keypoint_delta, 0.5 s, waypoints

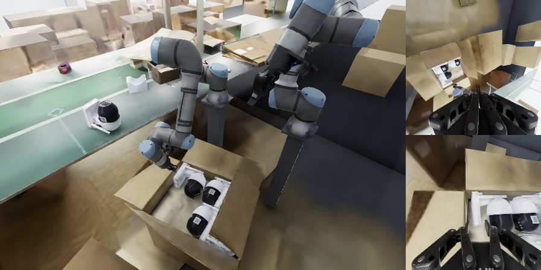R -180 971 788, 28 91 31, 88 -11 -47, 44. L 154 353 557, -50 82 -27, -55 -54 -64, 0. Camera 756, 0 66 75, 100 0 0

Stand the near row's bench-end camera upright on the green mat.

R531544504490480537501489538 L500500500
